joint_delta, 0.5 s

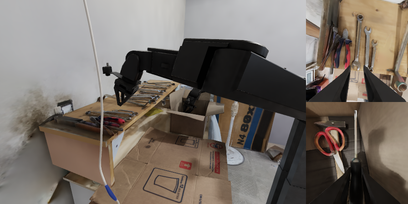R joints -78 61 96 -84 -50 42 27, 471 -306 75, 30 38 -88, 95 -23 23, 27. L joints 114 -39 -106 70 106 38 -71, 607 322 353, 40 3 -91, 16 -99 4, 32. Camera 288 771 529, 37 -87 -32, -92 -39 0

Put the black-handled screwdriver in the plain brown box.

R541483511524538473461473 L501531460396495488503497
